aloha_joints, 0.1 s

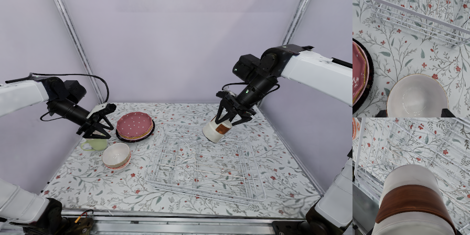R joints 29 102 107 -85 -30 13, 268 -153 253, -9 52 -85, 30 -80 -52, 65. L joints -2 87 76 -73 40 73, 272 284 200, 5 -64 -77, -98 -19 9, 51. Camera -93 8 579, 77 2 -64, 2 -100 -1
[-0.035, 1.527, 1.319, -1.282, 0.695, 1.278, 0.55, 0.508, 1.782, 1.875, -1.475, -0.530, 0.223, 0.69]

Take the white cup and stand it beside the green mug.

[-0.097, 1.447, 1.202, -1.077, 0.934, 1.161, 0.55, 0.507, 1.725, 1.739, -1.193, -0.785, 0.404, 0.25]
